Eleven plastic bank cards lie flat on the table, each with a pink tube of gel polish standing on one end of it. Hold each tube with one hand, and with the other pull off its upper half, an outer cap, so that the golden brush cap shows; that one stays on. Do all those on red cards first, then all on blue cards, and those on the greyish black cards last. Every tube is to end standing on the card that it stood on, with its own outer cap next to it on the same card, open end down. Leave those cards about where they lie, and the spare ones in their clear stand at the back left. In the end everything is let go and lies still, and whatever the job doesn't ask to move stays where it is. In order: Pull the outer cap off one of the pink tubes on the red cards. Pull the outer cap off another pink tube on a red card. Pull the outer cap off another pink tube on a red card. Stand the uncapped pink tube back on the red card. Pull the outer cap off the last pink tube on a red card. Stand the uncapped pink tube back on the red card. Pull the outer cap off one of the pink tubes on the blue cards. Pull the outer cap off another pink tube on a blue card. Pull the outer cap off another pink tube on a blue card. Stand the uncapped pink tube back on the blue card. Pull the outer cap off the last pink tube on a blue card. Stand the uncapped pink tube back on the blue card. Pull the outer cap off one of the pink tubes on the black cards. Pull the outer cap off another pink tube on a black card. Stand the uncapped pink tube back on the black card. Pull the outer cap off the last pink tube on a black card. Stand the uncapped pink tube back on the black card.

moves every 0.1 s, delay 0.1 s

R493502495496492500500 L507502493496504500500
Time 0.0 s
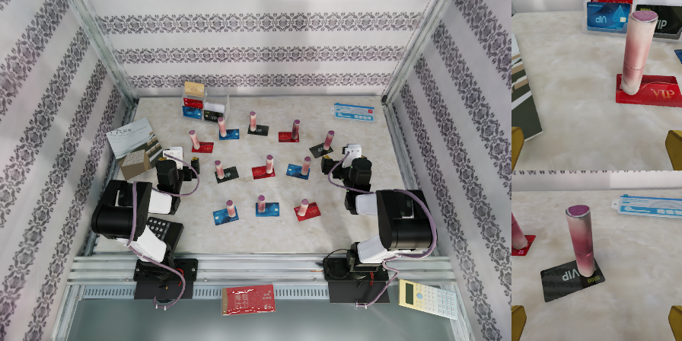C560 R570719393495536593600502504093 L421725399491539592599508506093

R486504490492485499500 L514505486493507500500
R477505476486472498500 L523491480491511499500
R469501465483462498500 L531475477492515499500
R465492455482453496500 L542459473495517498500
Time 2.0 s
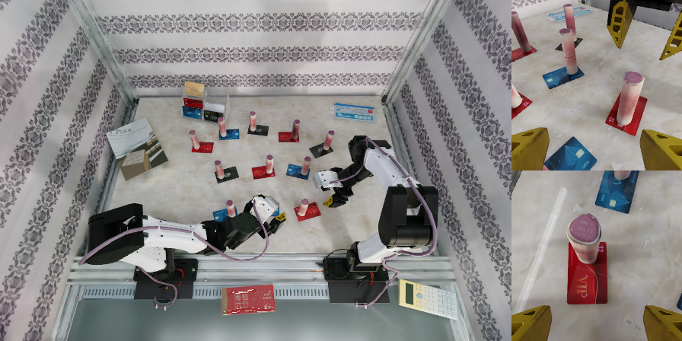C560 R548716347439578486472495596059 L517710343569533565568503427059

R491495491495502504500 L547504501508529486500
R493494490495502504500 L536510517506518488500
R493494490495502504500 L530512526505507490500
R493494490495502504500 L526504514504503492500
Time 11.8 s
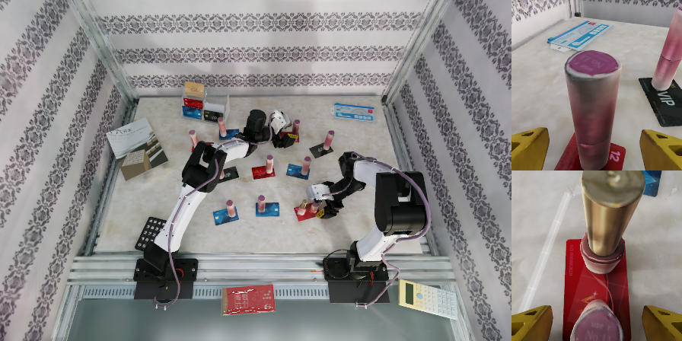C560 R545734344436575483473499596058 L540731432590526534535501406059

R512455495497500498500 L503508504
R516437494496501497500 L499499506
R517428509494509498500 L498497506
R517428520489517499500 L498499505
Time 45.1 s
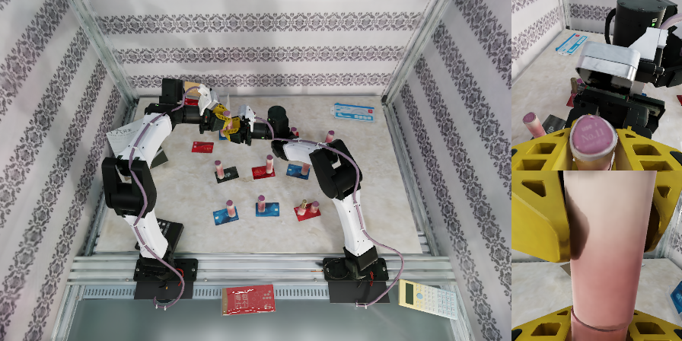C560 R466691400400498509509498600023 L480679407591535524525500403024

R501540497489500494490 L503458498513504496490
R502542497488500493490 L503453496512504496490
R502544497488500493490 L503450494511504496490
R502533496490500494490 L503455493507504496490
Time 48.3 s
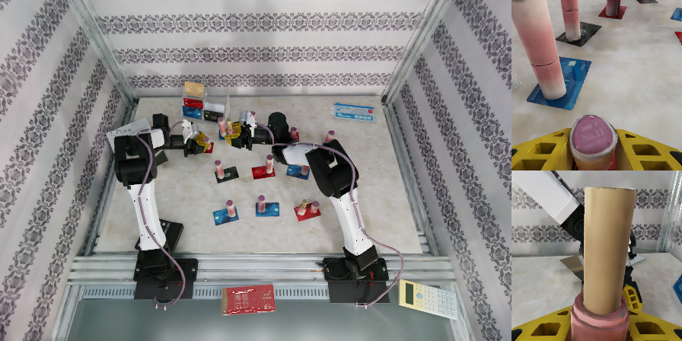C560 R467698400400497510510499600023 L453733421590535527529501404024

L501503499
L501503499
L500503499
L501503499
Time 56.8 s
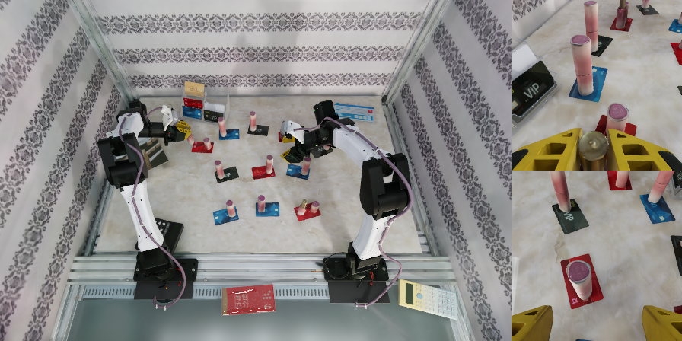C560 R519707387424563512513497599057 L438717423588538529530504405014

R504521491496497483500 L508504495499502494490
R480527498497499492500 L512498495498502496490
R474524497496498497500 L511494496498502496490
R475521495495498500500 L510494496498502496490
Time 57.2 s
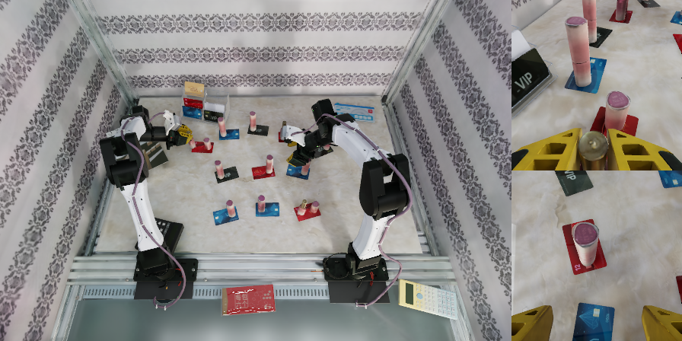C560 R521711385435575510509495599057 L439722423588538529530504405014

R488515497495500500500 L509494495498502496490
R495511499496501500500 L508494495497502496490
R498510499496501500500 L508500495497501496490
R498510498496501500500 L507506495497501496490
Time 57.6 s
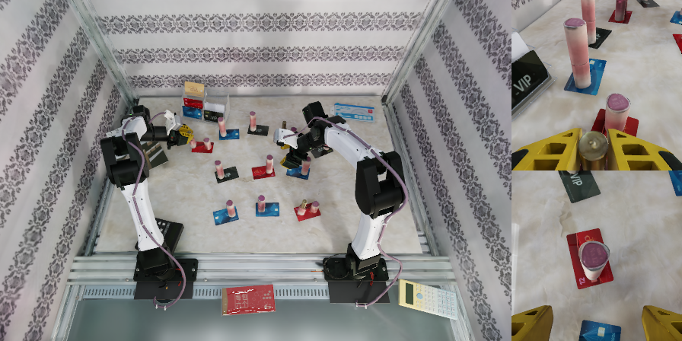C560 R517713385435575509508495600057 L440722423588538529529504405014

R498510498496501500500 L507506495497501496490
R498510498496501500500 L506506495497501496490
R498509498496501500500 L506506495497501496490
R498507498 L506506495496501497490
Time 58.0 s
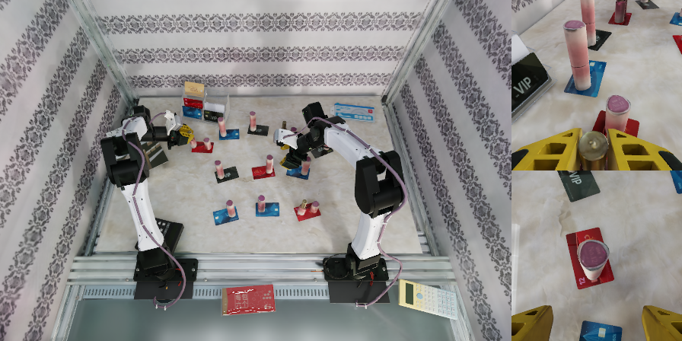C560 R517714385435575508508497600057 L440722423589536529529505404014

R498503498 L506506495496501497490
R498500499 L506506495496501497490
L505506495496501497490
L505506495496501497490
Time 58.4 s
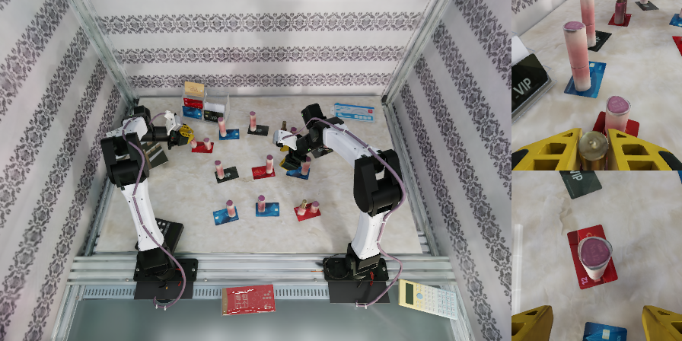C560 R517715384435576507509499600057 L440722423589535529529505404014

L504506495496501498490
L503506496496500500490
L503506496496500500490
L502506496497500501490
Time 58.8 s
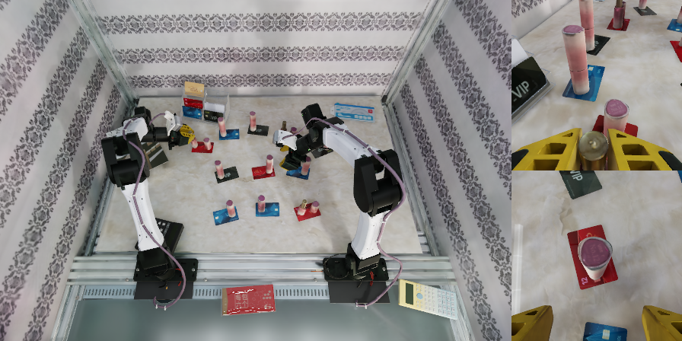C560 R517715384435576507509499600057 L441721423590533529529504404014

L502506496497500501490
L501506497497500502490
L501506497496500502490
L501506497496500502490
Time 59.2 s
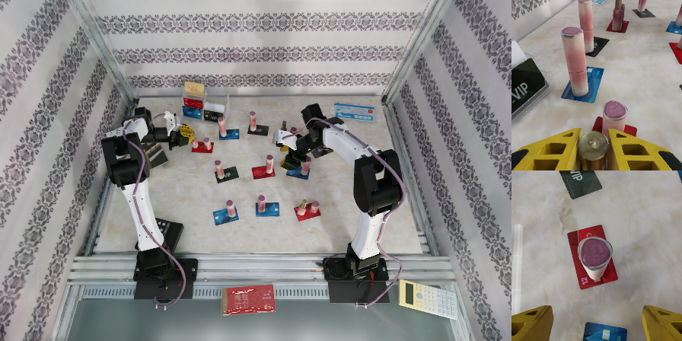C560 R517715384435576507509499600057 L441721423590532528529504404014

L501506497497500502490
L500506497497500502490
L500506497497500502490
L500505497497500502490
L500505497497500502490
L500505498497500502490
L499505498497500502490
L499505498497500502490
L499505498497500502490
L499505498497500502490
L499505498497500502490
L499505498497500502490
L499505498497500502490
L499504498497500502490
L499505498497500502490
R493505503 L499504498497499502540
R486511505501501500500 L499504498497499502540
R475516507 L499502500498499501533
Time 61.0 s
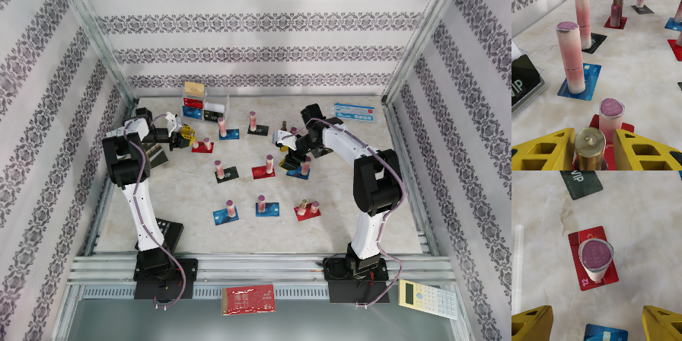C560 R516716384435576506508499600057 L442725421590535526528500404037

R468518508502503500500 L493487507505499499506
R475514506501502500500 L487470506506498499500
R484509504 L484456505507498500500
R496504506502503498500 L483438503508498498500
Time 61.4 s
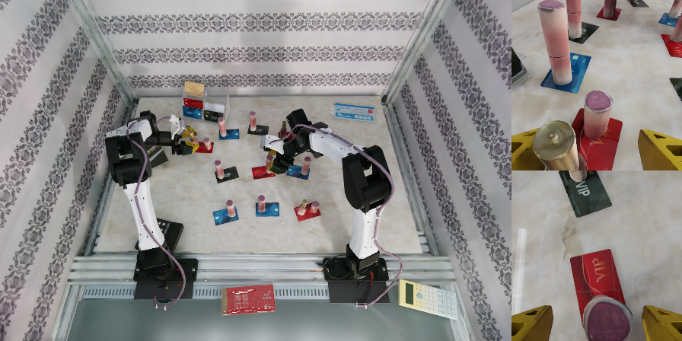C560 R505721383433574503505500600057 L443726419590537523527495404057

R501501507502503498500 L481424501510498497500
R503502506502503497500 L497420492514496494500
R504502505501503497500 L514418483518495491500
R504502506501503497500 L529419466520496488500
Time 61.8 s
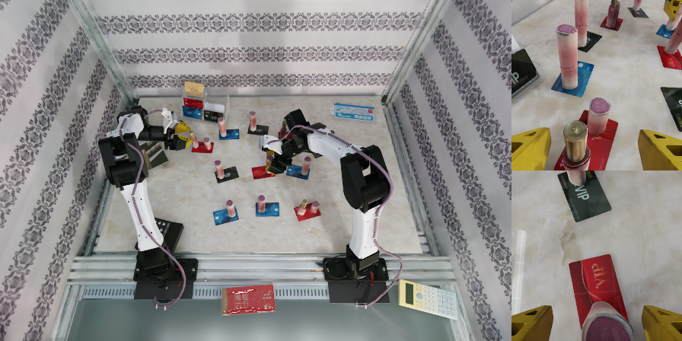C560 R504721384433574504506500600057 L439717417589537526531491405057

R504502506502503497500 L536417463524498486500
R503502505502502498460 L541422455524501484500
R502501504501502498460 L543427448522503483500
R501500503501501499462 L544430440521505483500
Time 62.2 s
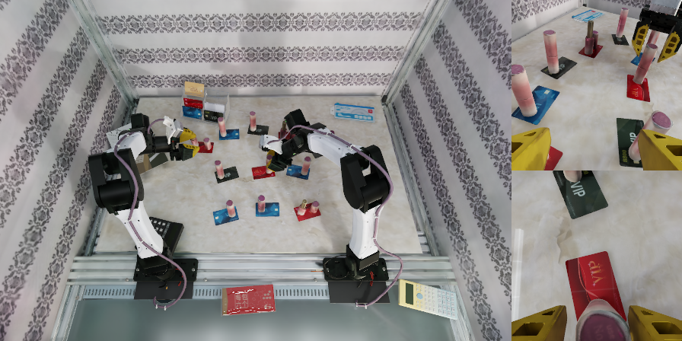C560 R505722385434575505507499600032 L451705399590529532536490407057

R501500502500501499477 L544430435522507484500
R501500501500500500478 L544433430523509485500
R501500501500500500478 L547435424523510485500
R502487498 L543448423521519486500
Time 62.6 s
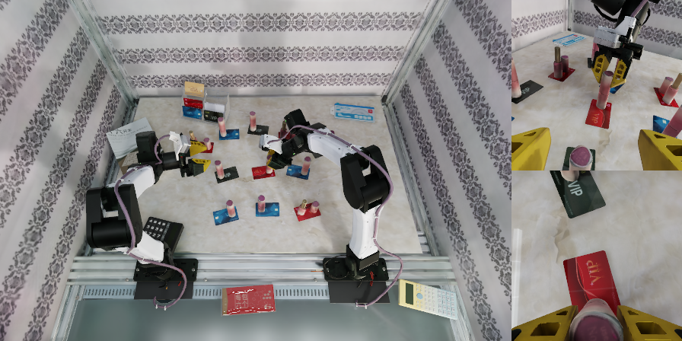C560 R505722385434575506508499600024 L464696381593517532534488407057

R503473495 L537460424519527487500
R504458491498502499490 L536472451518520490500
R503446486497503499490 L537480475517511493500
R495432473497506499490 L532484485516508496500
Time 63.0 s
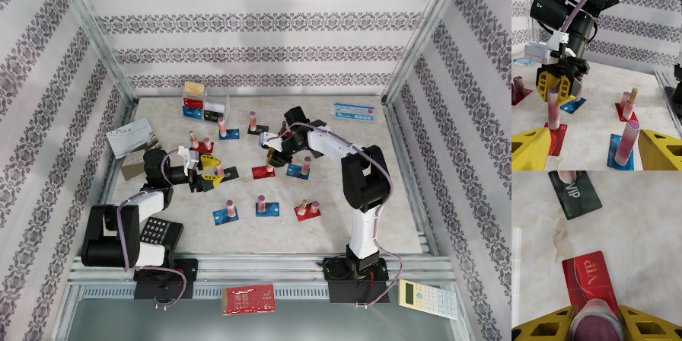C560 R505719386436576507510499600024 L477692364598505518518487403057

R485423461498509500490 L520483493515504497500
R476421447499510500490 L508480497515501497500
R473424441499511501490 L503480499515500497500
R477435443498511501490 L500480499514500498500
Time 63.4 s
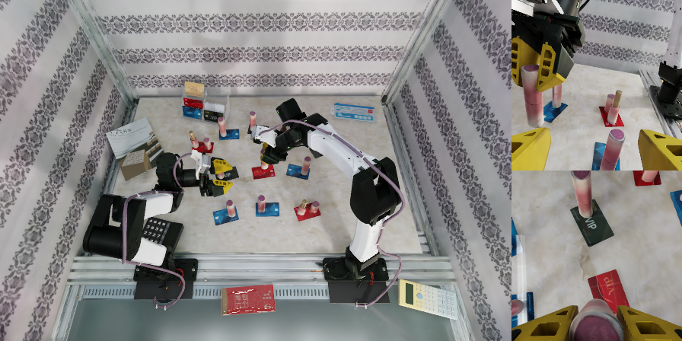C560 R498699376437577511515498599024 L485693361599504511511487402057

R481444448498511501490 L499481499514499498500
R485457460498509501490 L499481499514500498500
R486465469499507501490 L499480499514500498500
R492474478500504501490 L499481498514500498500
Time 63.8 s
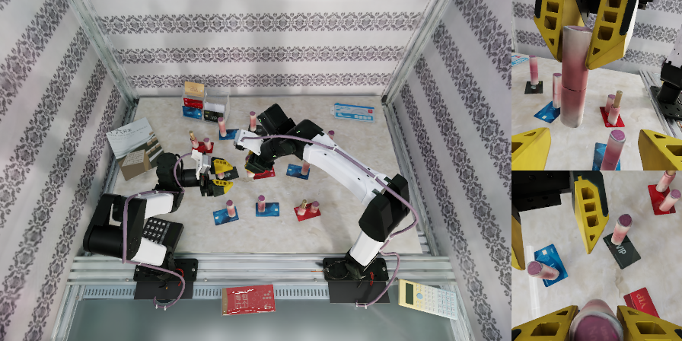C560 R487685361437577514520499598024 L485693361599504511512487402057

R495479483501502502490 L499482498513500498500
R501484489 L500484499511500498500
R504485493 L500490500508500499500
R505485495502500502490 L500496501504500499500
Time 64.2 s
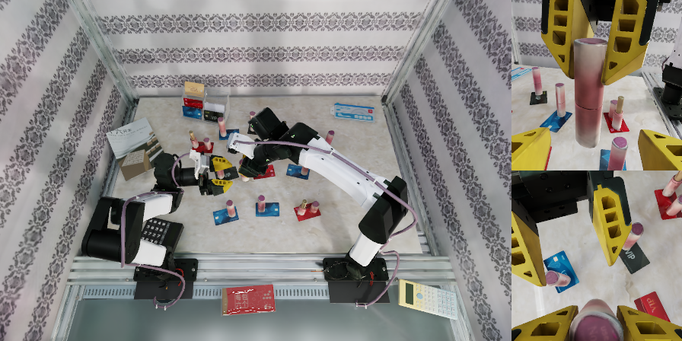C560 R484683357438577514522500598024 L485689361599501511511496401057

R505484495502500502490 L500498501
R505484494502500503490
R504484495502500503490
R503486496502500503490 L500502501
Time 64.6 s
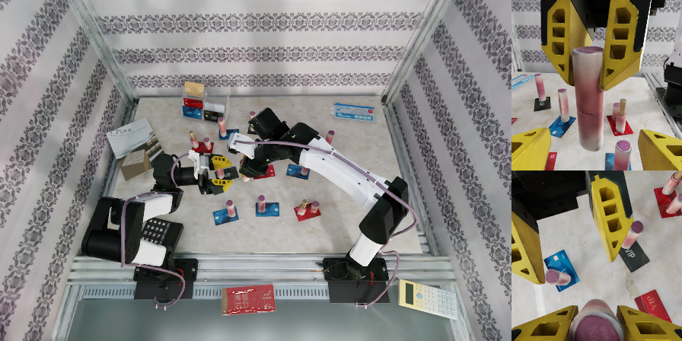C560 R484682357438577515522499597024 L485687361599500511511501401057

R502492497 L500502501
L500502501
R499502500 L500502501
R499502500 L500502501
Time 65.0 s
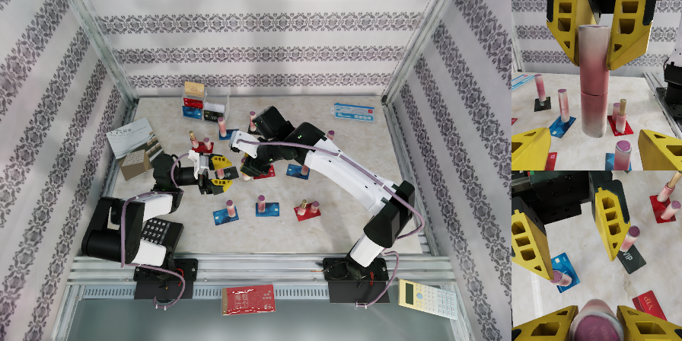C560 R485679356436575516523498597024 L485687361599500511511501401057

R498502500 L500502501
R498502500 L500502501
R499502500 L500502501
R499502501 L500502500
R499502501
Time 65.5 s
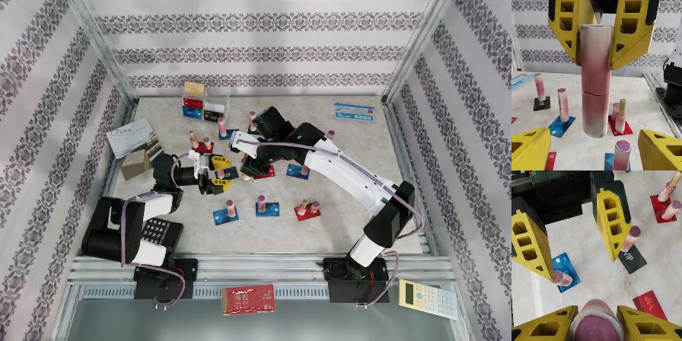C560 R485679356436575516522498597024 L485687361599500511511500401057

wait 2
L506501502
L511500504501500500500
L523500505
L532501506
L533505505
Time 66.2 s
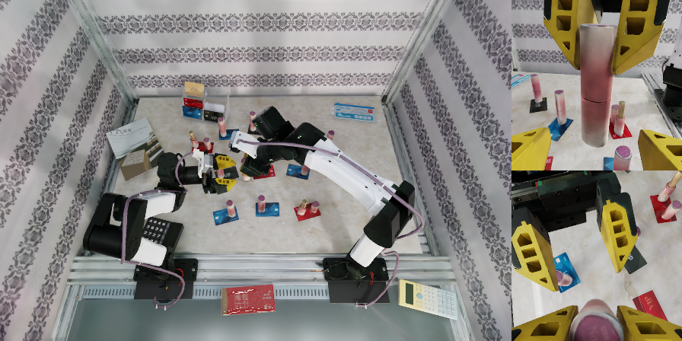C560 R485679356436575516522498597024 L489687361600500509509499400057

L529509506501496500500
L519509505501495500500
L512505504502496500500
L506498504505496500500
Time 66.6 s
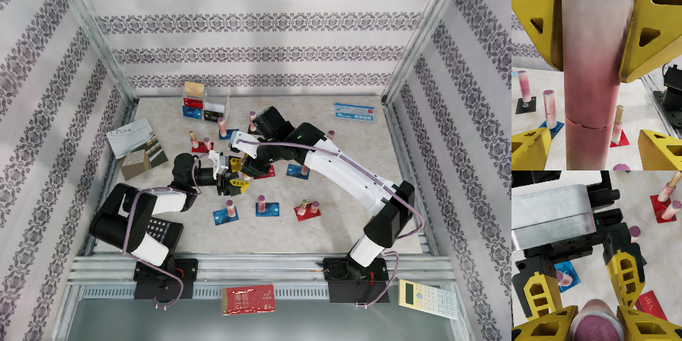C560 R485679356436575516522498597024 L498691361600501509509494401057

L503496503506497499500
L502497502505498499500
L502497501505499499500
L502496500505499499500
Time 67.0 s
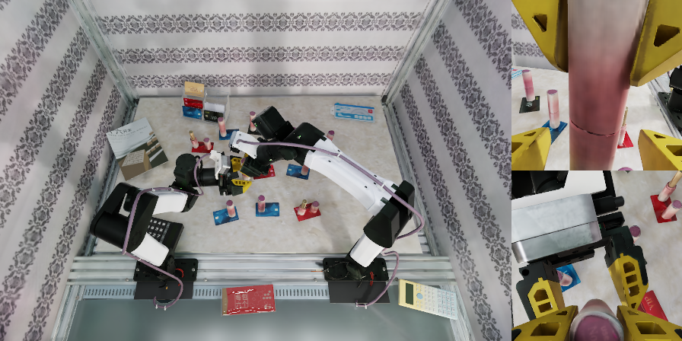C560 R485679356436576516522498597024 L499692362599502511511494401057

L501496500505500499500
L501496500505500499460
L500497500504500500460
L500498500503500500461
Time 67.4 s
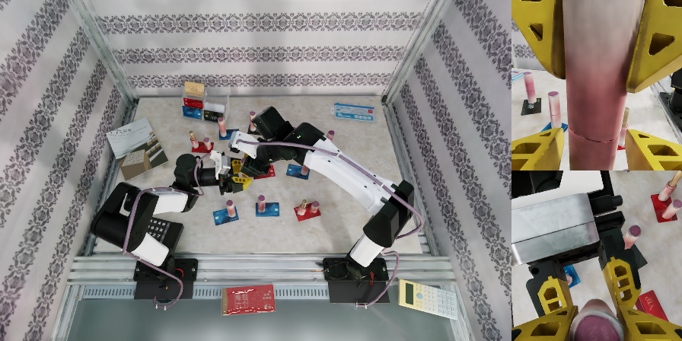C560 R485679356437576516522498597024 L499691362599501512512496401031

L500499500502500500476
L500499499501500500477
L500499499501500500477
R497491501502499503490 L500506497497501501490
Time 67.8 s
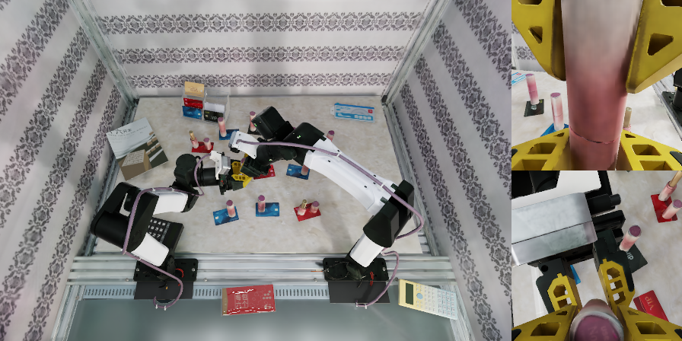C560 R485679356437576516522498597024 L499691362599501512512498401024

R494482503504499506490 L499513496493501503490
R492474502505498509490 L498520494491501504490
R490467501507497511490 L498526493488501505490
R489458501508497513490 L498528493487501505490
R488449501510497516490 L498529493487501506490
R489449501508497514490 L498530493486501506490
R489452499506496512490 L499528492487501505490
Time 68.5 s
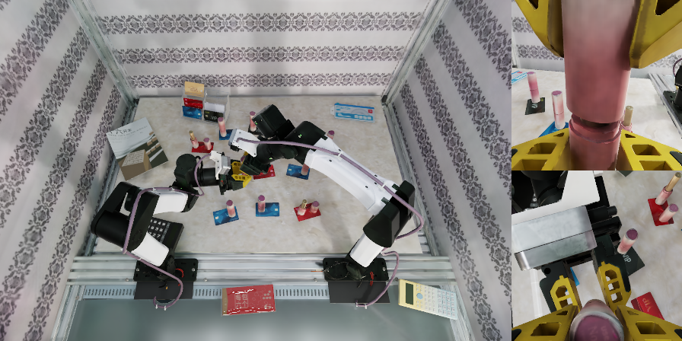C560 R485676356435574517523497597024 L499692363599502513513497401024

R491456498505496509490 L499525492488501504490
R490462498503496507490 L499524492489502504490
R501474494502496505490 L499521492490502504490
R517490489499496500490 L498517492491502503490
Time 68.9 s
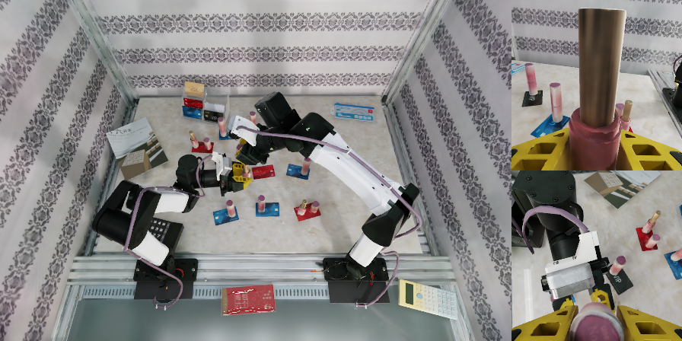C560 R482663358428566521522493597024 L499695362599504513513494401024

R530504490498495498490 L498508493502501500490
R538508492498494498490 L498499494513501496490
R533527510500493498490 L499501496512501496490
R521544525501492498490 L500504497508501496490
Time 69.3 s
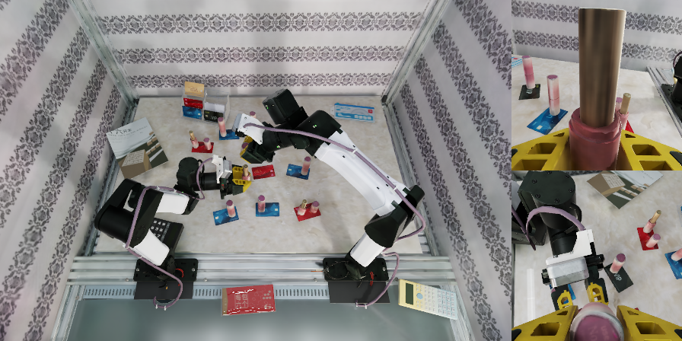C560 R487664359427566518520495598024 L499698361599504513513494401024

R512563534501491497490 L500502497504501497490
R505571540501491498490 L500499497503501497490
R502578541502491497490 L499494497503501498490
R501580540503492496490 L499494497502501498490
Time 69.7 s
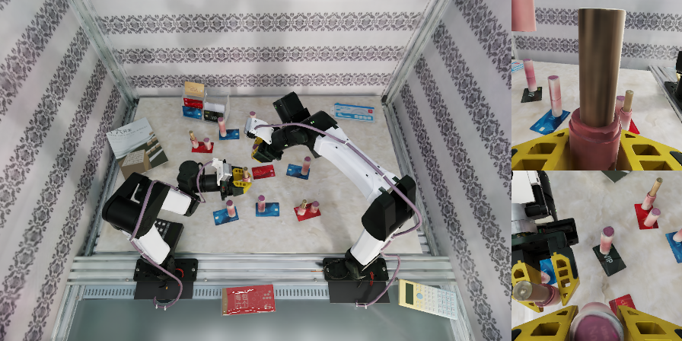C560 R493687372430571512516498599024 L499700361599502513513498401024

R499579536504492496490 L499496497
R498579532504493497490 L499496497
R497576523503493498490 L499497497
R496574516502494498490 L500498498
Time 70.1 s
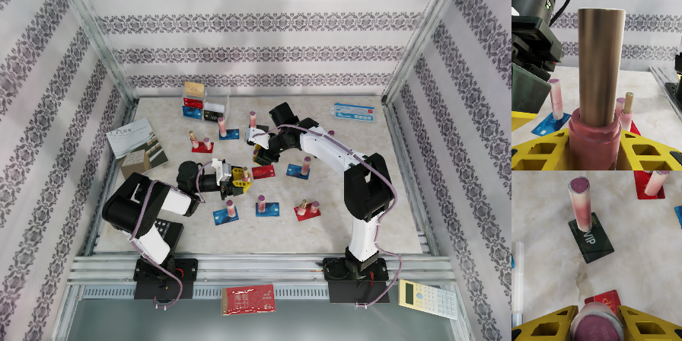C560 R493710381434574509512498599024 L499699361599501513513499401024

R497558508502496500490 L500499498
R499546503502497501490
R502527498501498501490
R503515496500498500490
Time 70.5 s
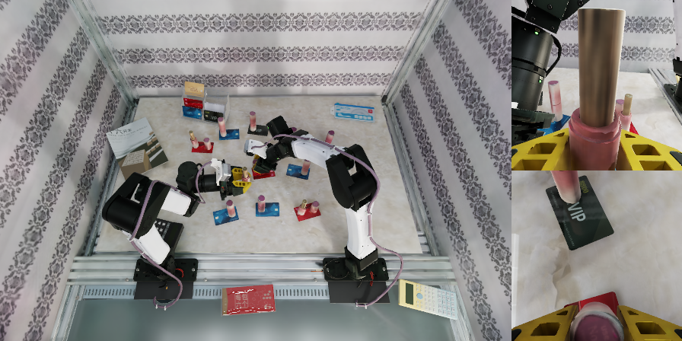C560 R492728384435575508510498600024 L499699361599500512512499401024

R504509495
R505509493498498499490
R505510492497498499490
R505510492497498499490
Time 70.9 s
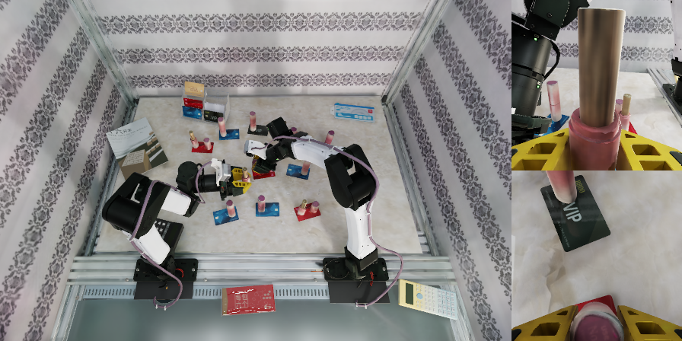C560 R492729385434575509510497599024 L499699361599500512512499401024

R505510492497498499490
R505510492497498499490
R505515493498498499490
R504519496
R503515498
R501509500
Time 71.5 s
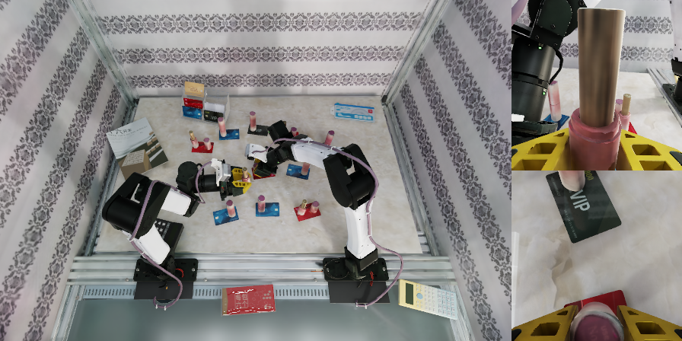C560 R493733383435575506508499600024 L499699361599500512512499401024

hold
hold
hold
hold
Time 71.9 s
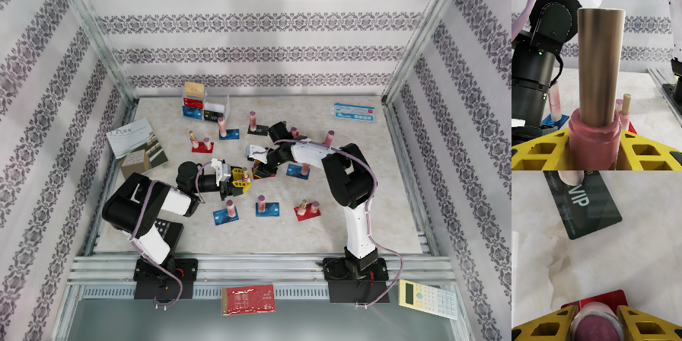C560 R493734383434575506508498600024 L499699361599500512512499401024

hold
R501501499499500499536
R501501500499500499536
R501500500499500500528
hold
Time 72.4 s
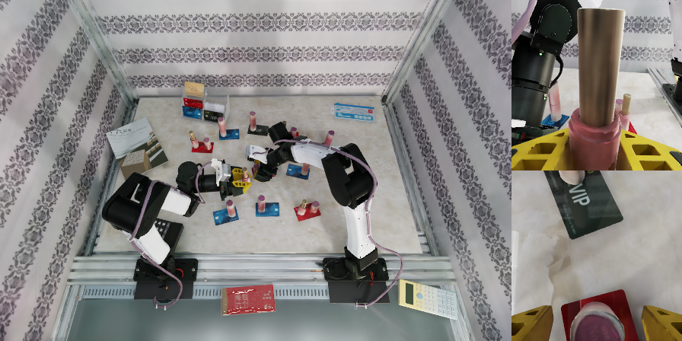C560 R493734383435575506508498600058 L499699361599501512512499401024

hold
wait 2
R502485498
R505471497
R511451492498500499500
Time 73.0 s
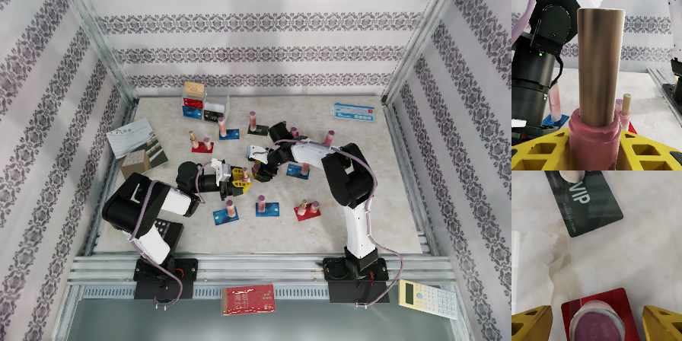C560 R493735382435576505508500600058 L499699361599501512512499401024

R516431490498501499500
R520415473499504498500
R523411455499507496500
R525413440498509495500
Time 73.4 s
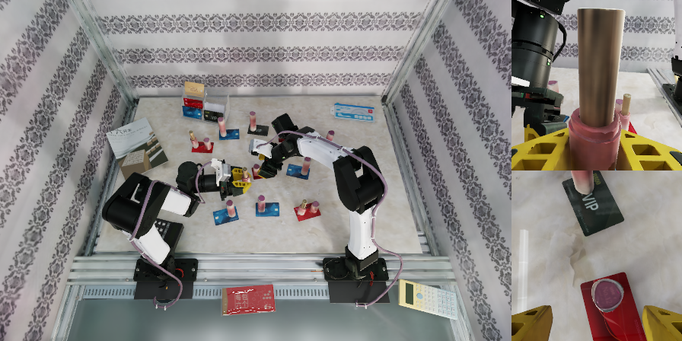C560 R498719379436577504509502600058 L499699361599501512512499401024

R528422434496512493500
R525428434497512494493
R524429439498513495493
R518437450500513497495
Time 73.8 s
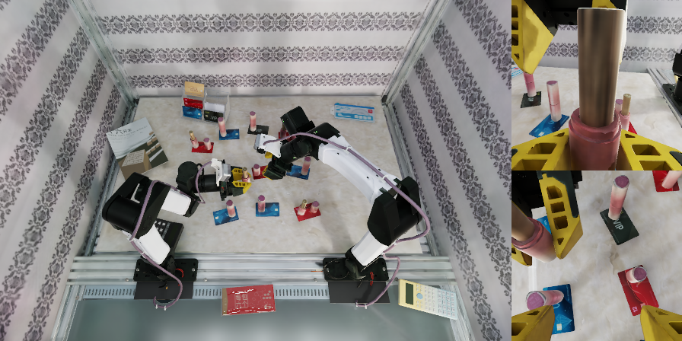C560 R502692362436576510515500599054 L499699361599501512512499401024

R510441460503513500500
R490471480503510501500
R472497497502508501500
R474510506501505500500
